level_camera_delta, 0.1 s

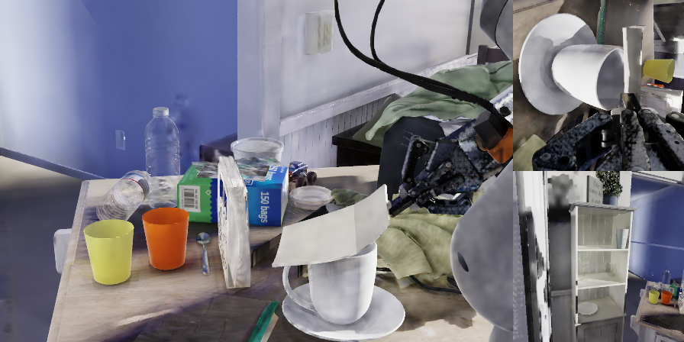R 185 344 874, -76 64 9, -63 -77 8, 2. Camera 516, 0 32 95, 100 0 0

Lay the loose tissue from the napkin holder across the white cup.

R506517498500500501498
